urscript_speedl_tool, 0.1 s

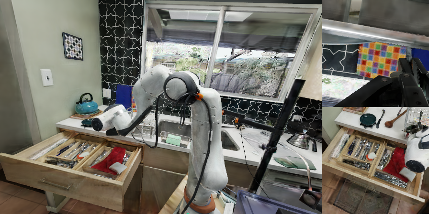R -245 374 862, 12 27 96, -98 17 8, 9. Camera 529, 3 29 96, 99 -10 0

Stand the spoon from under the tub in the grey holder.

speedl(in_tool([0.000, 0.000, 0.000, 0.00, 0.00, 0.00]), a=5)
rq_move(255)
